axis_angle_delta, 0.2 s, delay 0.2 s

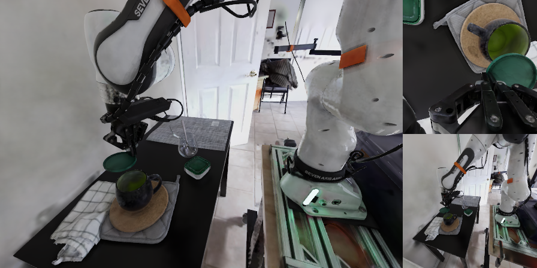R 540 130 184, 9 6 -99, 24 97 9, 2. Camera 208 414 479, 28 -80 -54, -95 -30 -4

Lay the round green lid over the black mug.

position: -0.2 0.0 -0.2; rotation: -0.03 1.00 -0.02 0.7; gripper: 0.0
